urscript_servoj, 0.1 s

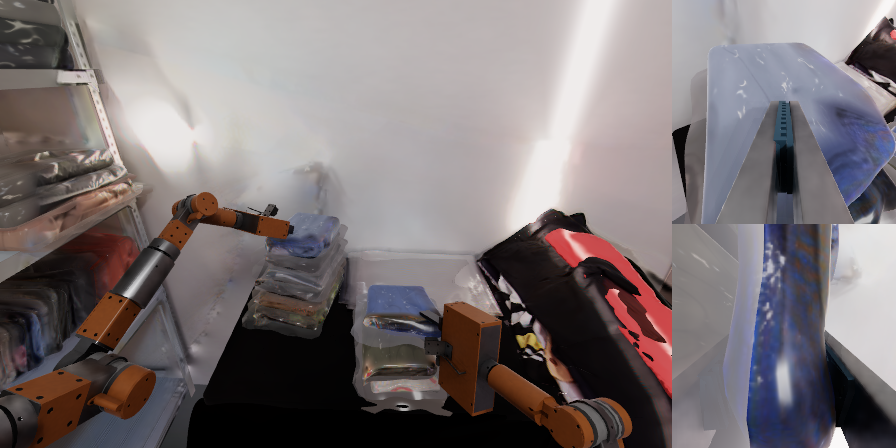R joints 112 -86 -93 -113 23 63 -95, 555 -188 156, 90 34 -28, 30 -3 95, 38. L joints -149 -95 107 -59 -37 60 17, 831 131 244, 65 -61 -47, -63 -77 13, 0. Torso joints 33. Base. Camera 49 -3 632, 90 0 -43, 0 -100 0
servoj([1.9598, -1.5038, -1.6165, -1.9738, 0.4044, 1.0942, -1.6497]) # right
rq_move(144) # right
servoj([-2.6009, -1.6665, 1.8615, -1.0353, -0.6538, 1.0390, 0.2891]) # left
rq_move(255) # left
set_torso([0.033])
set_base([0.000, 0.000, 0.0000])

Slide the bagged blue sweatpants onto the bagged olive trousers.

servoj([1.9386, -1.4980, -1.6229, -1.9574, 0.4085, 1.0588, -1.6559]) # right
rq_move(201) # right
servoj([-2.6035, -1.6674, 1.8626, -1.0473, -0.6514, 1.0628, 0.2719]) # left
rq_move(212) # left
set_base([0.000, 0.000, -0.0002])
